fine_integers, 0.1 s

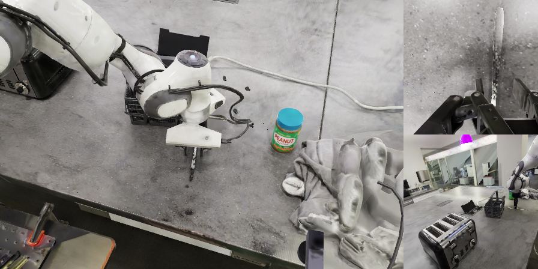R 500 -402 23, 0 1 -100, -19 98 1, 42. Camera -114 -601 853, 63 18 -76, 28 -96 0
49951,-40156,2332,-2919,31237,115,4196

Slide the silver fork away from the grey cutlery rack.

50223,-40195,2253,-2949,31246,127,4198
